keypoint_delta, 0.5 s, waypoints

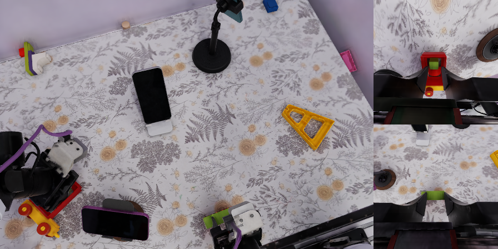R 84 698 34, -32 45 84, 93 1 35, 50. L -305 729 99, 23 94 24, 76 -2 -65, 36. Camera 772, 0 94 34, 100 0 0

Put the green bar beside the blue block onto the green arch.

R496503499513498506488498497 L500512502509498502502498507
